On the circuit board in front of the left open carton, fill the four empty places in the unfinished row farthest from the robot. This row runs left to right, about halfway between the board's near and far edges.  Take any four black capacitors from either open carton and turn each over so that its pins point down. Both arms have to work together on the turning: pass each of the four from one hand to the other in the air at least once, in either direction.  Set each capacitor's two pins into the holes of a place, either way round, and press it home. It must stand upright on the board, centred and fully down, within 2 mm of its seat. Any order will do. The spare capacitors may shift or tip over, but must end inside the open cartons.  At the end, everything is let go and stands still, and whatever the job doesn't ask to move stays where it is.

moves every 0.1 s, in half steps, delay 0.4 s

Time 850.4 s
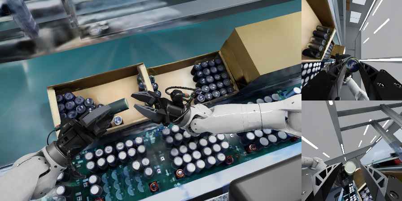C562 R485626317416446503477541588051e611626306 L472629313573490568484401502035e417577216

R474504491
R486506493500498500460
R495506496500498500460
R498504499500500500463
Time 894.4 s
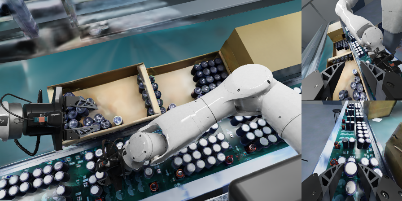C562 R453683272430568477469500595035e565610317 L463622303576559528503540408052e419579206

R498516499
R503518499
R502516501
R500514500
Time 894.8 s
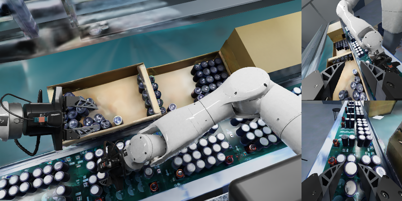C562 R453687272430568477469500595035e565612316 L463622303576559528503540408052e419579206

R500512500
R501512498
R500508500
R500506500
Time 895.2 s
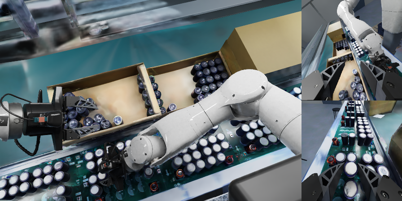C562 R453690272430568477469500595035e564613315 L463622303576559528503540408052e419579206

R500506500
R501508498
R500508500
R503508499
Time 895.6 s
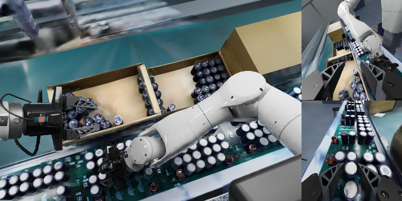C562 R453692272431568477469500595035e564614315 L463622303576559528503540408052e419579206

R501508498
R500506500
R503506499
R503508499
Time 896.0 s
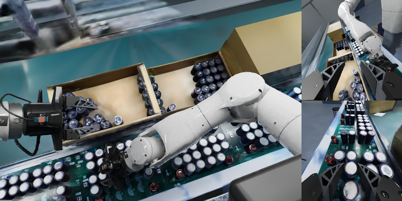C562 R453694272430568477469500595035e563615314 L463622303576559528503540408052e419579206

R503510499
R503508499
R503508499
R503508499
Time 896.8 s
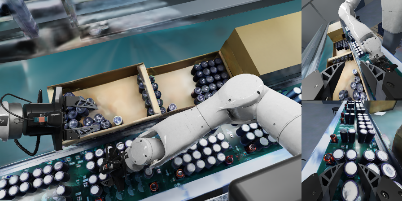C562 R453696272430568477469500595035e563615314 L463622303576559528503540408052e419579206

hold
hold
hold
hold
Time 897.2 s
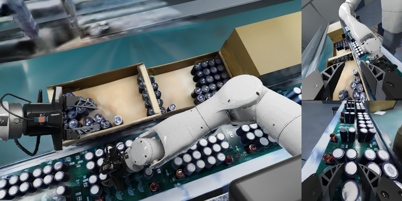C562 R453697272430568477469500595035e563616313 L463622303576559528503540408052e419579206

hold
hold
R503504499
R503506499
R503510499
R500500500
hold
R500498500
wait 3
R500498500499500502514
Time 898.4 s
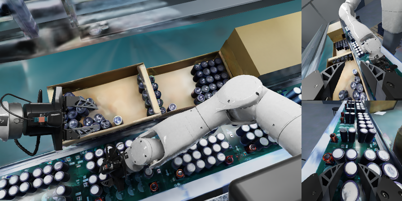C562 R453697272430568477469500595035e563616313 L463622303576559528503540408052e419579206

R500498500499500502512
R509460503500500500510
R514420509
R533410520
R558424527
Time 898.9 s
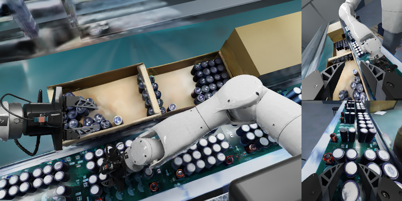C562 R453697272430568477469500595036e563616313 L463622303576559528503540408052e419579206

R571436532
R571436532
R572438530
R573438533
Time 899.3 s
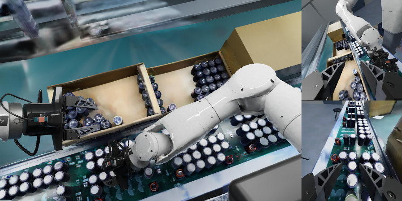C562 R460684273431568476468501595046e570609319 L463622303576559528503540408052e419579206

R574436531
R574436531
R539460520
R509486512
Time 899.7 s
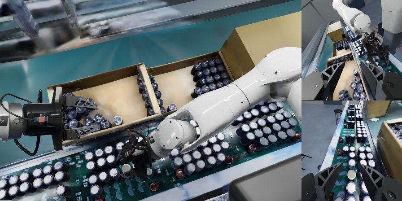C562 R475672278431568476468501595046e587601324 L463622303576559528503540408052e419579206

R499496504
R497496503
R497496503
R497496503
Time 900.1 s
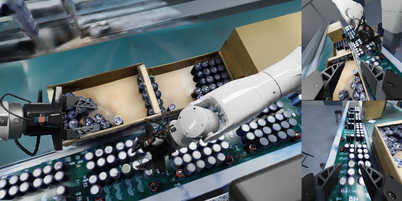C562 R487663283431568477468501595046e601593325 L463622304576559528503540408052e419579206

R497496503
R497496503
hold
hold
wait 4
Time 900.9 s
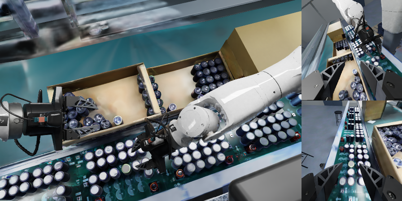C562 R486663283430568477469500595046e601593325 L463622304576559528503540408052e419579206

hold
hold
hold
hold
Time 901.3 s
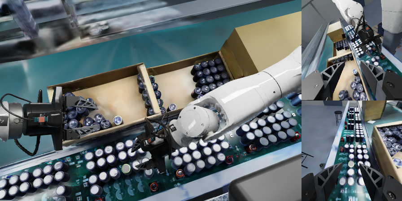C562 R486663283430568477469500595046e601593325 L463622304576559528503540408052e419579206

hold
hold
hold
hold
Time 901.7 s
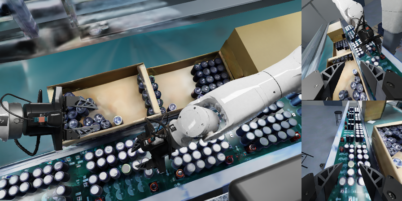C562 R486663283430568477469500595046e601593325 L463622304576559528503540408052e419579206

done
